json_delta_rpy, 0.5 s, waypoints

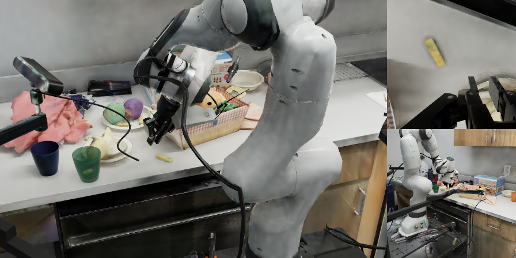R 464 175 289, 27 35 -90, -46 87 20, 20. Camera -766 389 1016, 84 -23 -49, -26 -97 0

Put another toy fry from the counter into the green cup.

{"arm": {"position": {"x": 5.2, "y": -55.3, "z": -23.6}, "rotation": {"roll": -5.8, "pitch": -16.0, "yaw": 11.0}}}
